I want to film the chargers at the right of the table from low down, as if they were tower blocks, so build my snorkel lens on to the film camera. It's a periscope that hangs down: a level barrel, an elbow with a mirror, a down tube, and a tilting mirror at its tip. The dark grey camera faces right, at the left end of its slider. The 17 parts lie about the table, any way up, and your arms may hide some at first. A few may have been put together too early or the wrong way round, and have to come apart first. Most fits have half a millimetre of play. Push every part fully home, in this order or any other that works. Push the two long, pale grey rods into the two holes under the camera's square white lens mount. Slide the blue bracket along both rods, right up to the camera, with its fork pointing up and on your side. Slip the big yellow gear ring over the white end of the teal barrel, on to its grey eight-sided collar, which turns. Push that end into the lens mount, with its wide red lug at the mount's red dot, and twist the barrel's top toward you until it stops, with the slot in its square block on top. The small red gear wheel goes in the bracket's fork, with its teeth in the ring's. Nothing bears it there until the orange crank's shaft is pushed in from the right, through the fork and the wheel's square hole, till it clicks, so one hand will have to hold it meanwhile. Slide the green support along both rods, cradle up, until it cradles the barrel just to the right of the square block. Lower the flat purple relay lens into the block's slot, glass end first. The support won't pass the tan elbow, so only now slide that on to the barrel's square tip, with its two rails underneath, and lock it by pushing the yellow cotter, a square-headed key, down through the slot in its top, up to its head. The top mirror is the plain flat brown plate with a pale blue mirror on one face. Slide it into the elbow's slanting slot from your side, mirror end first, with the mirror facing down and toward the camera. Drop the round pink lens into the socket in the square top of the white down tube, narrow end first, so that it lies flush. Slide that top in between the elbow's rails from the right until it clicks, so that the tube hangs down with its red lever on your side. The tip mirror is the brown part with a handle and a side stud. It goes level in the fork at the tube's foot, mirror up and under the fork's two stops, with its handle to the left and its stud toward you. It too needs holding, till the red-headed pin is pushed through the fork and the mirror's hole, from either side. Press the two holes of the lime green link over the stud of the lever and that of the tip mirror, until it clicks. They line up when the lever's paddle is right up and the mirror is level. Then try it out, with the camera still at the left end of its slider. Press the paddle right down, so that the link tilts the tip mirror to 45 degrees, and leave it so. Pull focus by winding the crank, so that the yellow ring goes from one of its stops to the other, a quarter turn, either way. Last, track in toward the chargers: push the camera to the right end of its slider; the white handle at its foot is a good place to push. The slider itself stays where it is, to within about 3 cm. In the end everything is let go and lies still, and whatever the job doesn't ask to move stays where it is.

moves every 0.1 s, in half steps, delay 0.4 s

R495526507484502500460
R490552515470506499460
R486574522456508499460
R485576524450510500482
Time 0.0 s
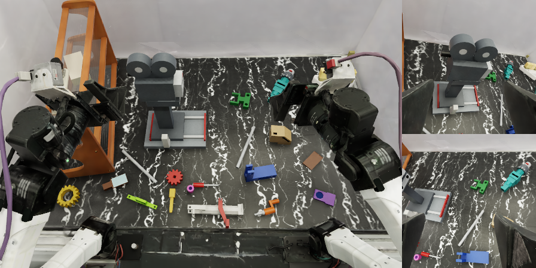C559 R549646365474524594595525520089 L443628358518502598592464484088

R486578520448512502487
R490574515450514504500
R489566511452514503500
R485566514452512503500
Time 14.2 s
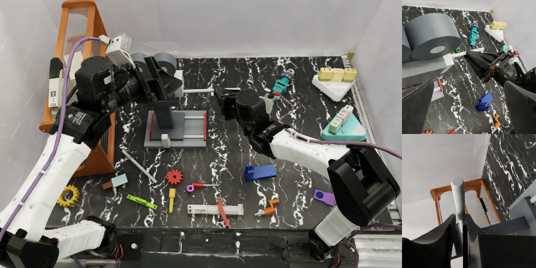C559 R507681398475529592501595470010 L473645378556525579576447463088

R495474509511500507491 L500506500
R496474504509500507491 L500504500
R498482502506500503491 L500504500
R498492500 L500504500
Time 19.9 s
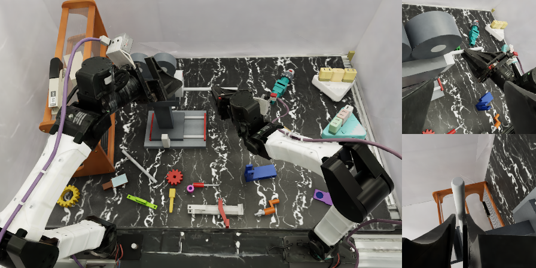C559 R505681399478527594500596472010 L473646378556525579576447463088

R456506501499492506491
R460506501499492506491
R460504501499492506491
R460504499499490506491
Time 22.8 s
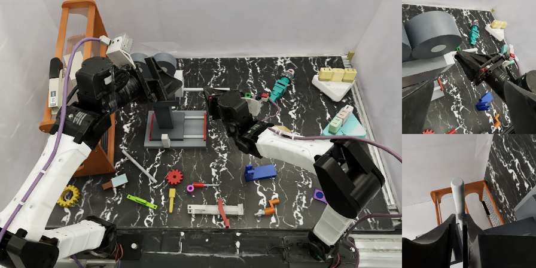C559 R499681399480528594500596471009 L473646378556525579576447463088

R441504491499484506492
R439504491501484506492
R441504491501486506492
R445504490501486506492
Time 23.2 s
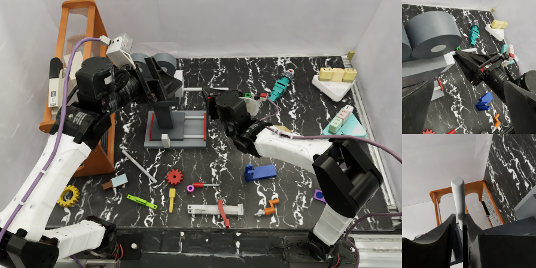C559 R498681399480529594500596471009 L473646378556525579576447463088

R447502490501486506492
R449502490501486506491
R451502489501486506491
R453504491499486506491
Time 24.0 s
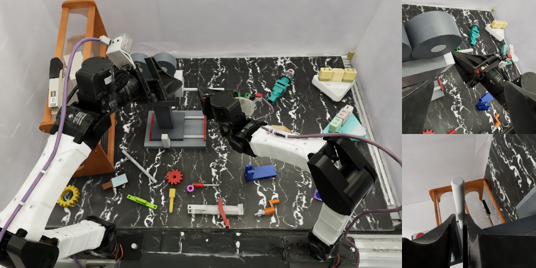C559 R494681399480528594500596471010 L473646378556525579576447463088

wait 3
R494502497500496502491
R491504495498492502491
R485502494498490502492
R479502490498488504492
R476500487498486504492
R472500485498484504492
R472500485498486504492
R472500485498486504492
R472500487498486504492
R472500487498486504492
R472500485498486504492
R472500485498486504492
R472500487498486504492
R472500487498486504492
R472500487498486504492
R472500485498486504492
R481502490498490502526 L493516495501512512460
R487504493498494500526 L489532491503522524460
R496504498500498500523 L486548485504532534460
R532518518497512492500 L488558481503538540482
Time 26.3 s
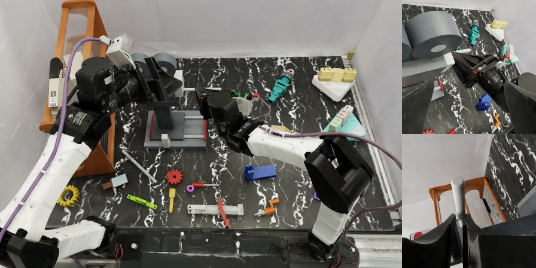C559 R493682400479528593499596471010 L473646378556525579576447463088

R554526514495518491500 L491562475503544542487
R558526499495516489500 L491560471503546542500
R570518474495516489500 L491552471505546542500
R585510450495518489500 L491546471506546540500
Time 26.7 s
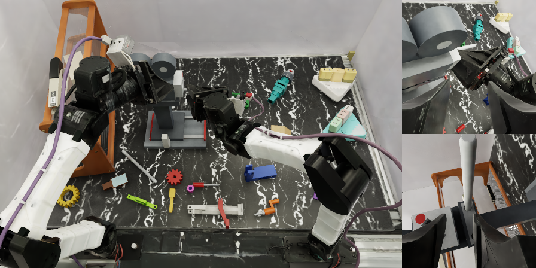C559 R486679396470526592497596472034 L472648378558528577578452459045

R580502457497518488500 L495524476507536529500
R568504476497518490500 L493518477509536527500
R559524503494518487500 L491516477509538529500
R556552512490520483500 L487524477510542533500
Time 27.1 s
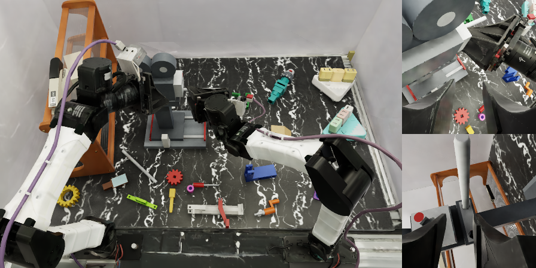C559 R487679394470526592497596471034 L469660375564543564577469444033

R556556512490518481500 L485534476508544537500
R556554512490518481500 L485540472506546540500
R549548511490516483500 L484540470506548540500
R537526510495512489500 L487536471506548540500
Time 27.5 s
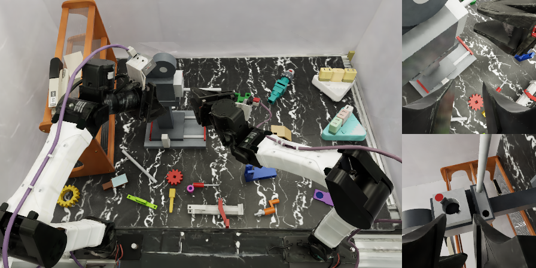C559 R490672388468522592494596474034 L467665373566551555571482432033

R525504509499508494500 L487536471506548538500
R513494505 L485538472506548540500
R504492500 L485540472506548540500
R498494498 L483540472507548542500
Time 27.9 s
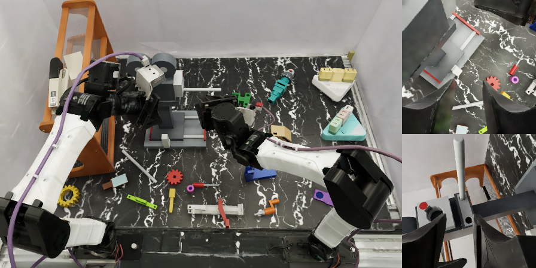C559 R494679388474529592499595470034 L465673370564563544560496420033

R498498498 L481540472507546542500
L481542472507546542500
L481544472505544542500
L479550470503544544500
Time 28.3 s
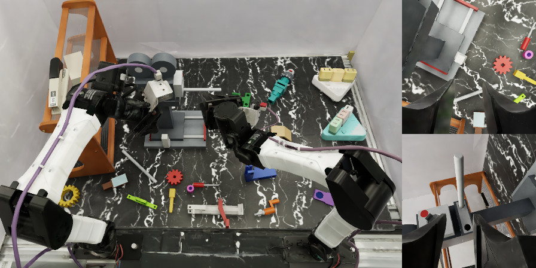C559 R496679389478529593499595470034 L462681368559574533542507410033

L474560469499544544500
L472564465497544547500
L470564465497542547500
L472562467497542547500
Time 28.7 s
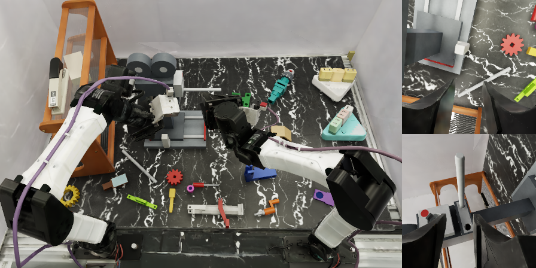C559 R496679389478529593500595470034 L460685366551582527524517404033

R496498500 L470560467497542547500
R496498500 L470558469497542547500
L468558469497542547500
L469556471499542546500
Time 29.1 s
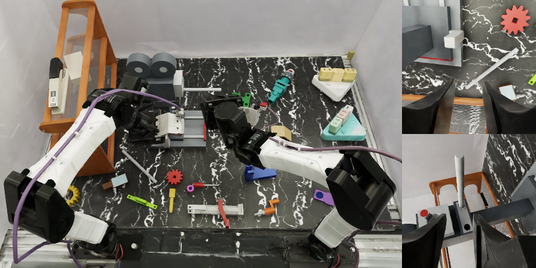C559 R496679389478529593500595470034 L457694363537591521499522403033

R496498500 L469554475499542546500
L469554479501542544500
L472552481501542544500
L472548483501540542500
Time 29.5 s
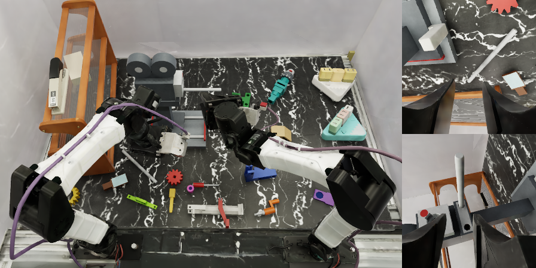C559 R496679389478529593500595470034 L454702360520597516476520405033

L474540485501536540500
L477534489502532534500
L481522490501522524500
L483518490498518522500
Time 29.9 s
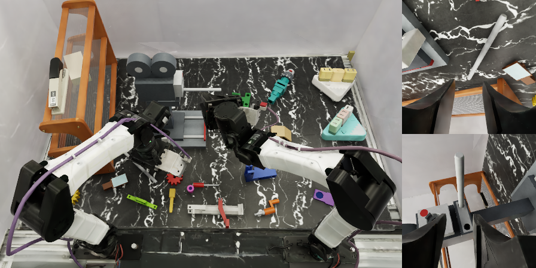C559 R496679389478529593500595470034 L451709357506599515458516411033

L485514490498516520500
L486520485496518521500
L484522480495518523500
L482522482495518523500
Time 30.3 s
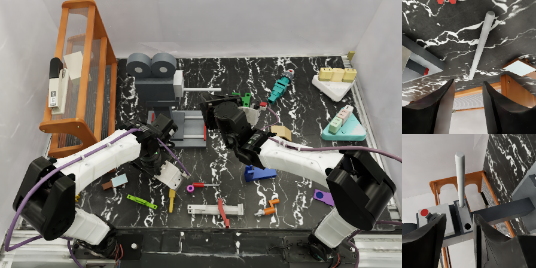C559 R496679389477529593500596470034 L449715356493598517443510418033

L484518484494516521500
L484514486494512517500
L487508487493510513500
L488504487493508511500
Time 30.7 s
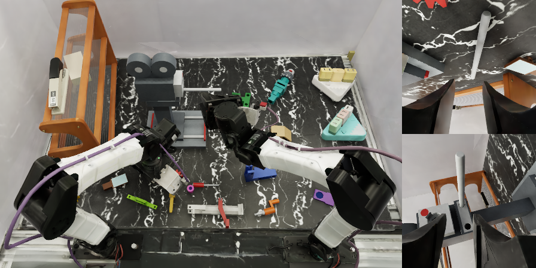C559 R496679389477529593500596470034 L449717356488597519437508423033

L488504485493506511500
L488506483493504511500
L488506483493504509500
L488506483493504509500
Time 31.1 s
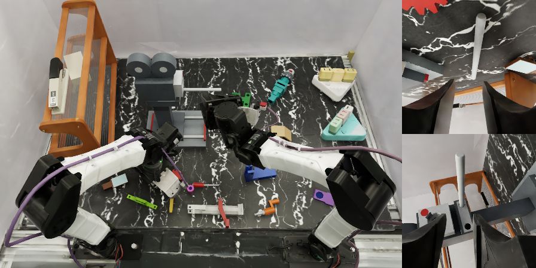C559 R496679389477529593500596470034 L448719356485597521434506425033

L488504487495502507500
L491500491494502505500
L493500493
L495500494
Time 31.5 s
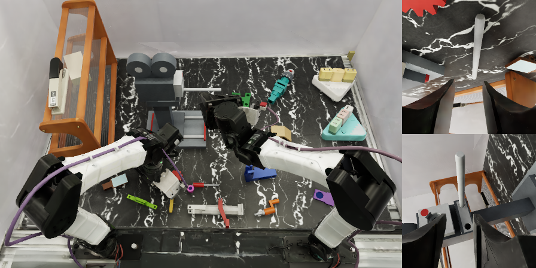C559 R496679389477529593500596470034 L448719356484597521433505426033

hold
hold
hold
hold
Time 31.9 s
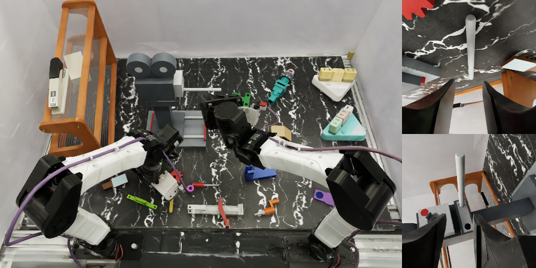C559 R496679389477529593500596470034 L447719354482597519432501427033

L496510504
L491520507
L487530510
L488536515
L492534521504498496500
L497530525505500493500
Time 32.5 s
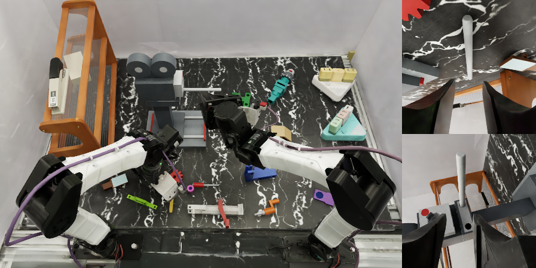C559 R496679389477529593500596471034 L446720354481597518431500427033

L500522522505500493500
L500518520505500493500
L502516518505500493500
L500518516503498494500
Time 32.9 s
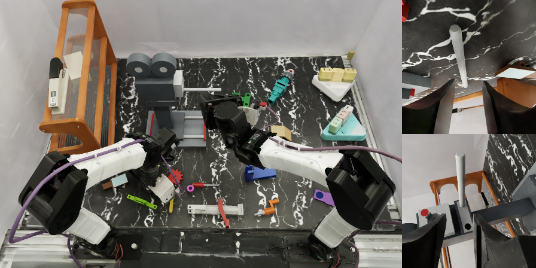C559 R496679389477529593500596470034 L443725354479597516432497427033

L500518516503498494500
L500518516503498494500
L502518514503500494500
L503512512503500494500
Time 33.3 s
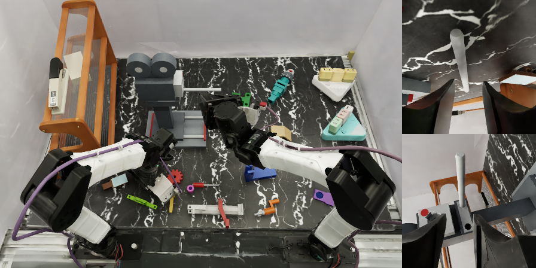C559 R496679389477529593500596470034 L442728355480597517431498427033

L505508511503500494500
L505504511503498494500
L505504509504498496500
L505504508
